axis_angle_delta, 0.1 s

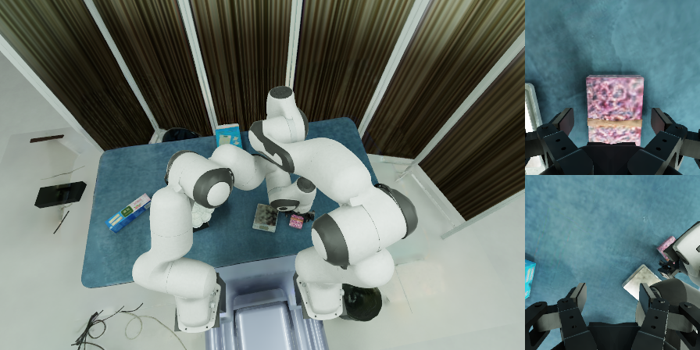R 445 -116 305, 0 0 -100, -90 -44 0, 59. L 272 -197 22, 0 1 -100, -35 -94 -1, 85. Camera -179 -17 1233, 50 -3 -87, -8 -100 -1

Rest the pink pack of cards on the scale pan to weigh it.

right position: 0.0 0.0 0.0; gripper: 5.9
left position: 0.0 -0.1 -0.2; rotation: -0.67 0.72 -0.21 0.3; gripper: 8.5
